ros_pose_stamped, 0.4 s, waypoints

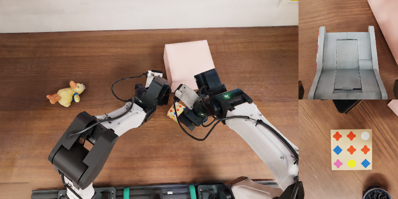R 284 -121 112, 23 28 -93, 77 -63 0, 88. L 407 -3 44, 68 -13 -72, -20 -98 0, 87. Camera 68 27 788, 37 -1 -93, -4 -100 0
right_pose: {position: {x: 0.2838, y: -0.1206, z: 0.1121}, orientation: {x: -0.888, y: -0.422, z: -0.164, w: 0.078}}
right_gripper: {position: 0.0884}
left_pose: {position: {x: 0.4067, y: -0.0027, z: 0.0437}, orientation: {x: 0.923, y: -0.093, z: 0.371, w: 0.035}}
left_gripper: {position: 0.0873}

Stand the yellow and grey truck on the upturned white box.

right_pose: {position: {x: 0.2838, y: -0.1206, z: 0.1123}, orientation: {x: -0.888, y: -0.422, z: -0.164, w: 0.078}}
right_gripper: {position: 0.0885}
left_pose: {position: {x: 0.4081, y: -0.0028, z: 0.0447}, orientation: {x: 0.922, y: -0.093, z: 0.373, w: 0.036}}
left_gripper: {position: 0.0838}
